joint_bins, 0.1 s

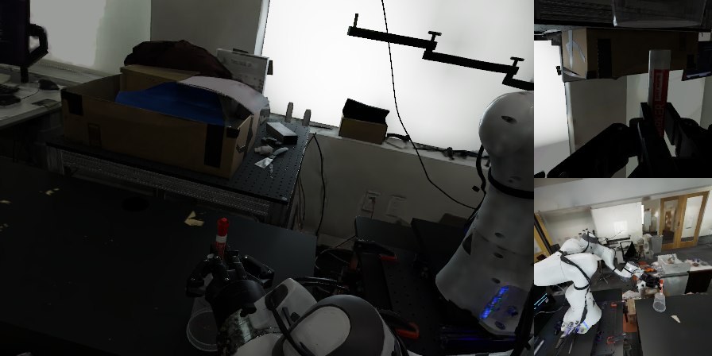R joints 106 77 -57 -124 -17 127 131, 479 113 190, 46 -89 -8, 89 46 1, 17. Camera 397 576 566, 6 -90 -44, -98 -14 16

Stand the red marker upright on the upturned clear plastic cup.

128 128 128 128 128 128 127 0
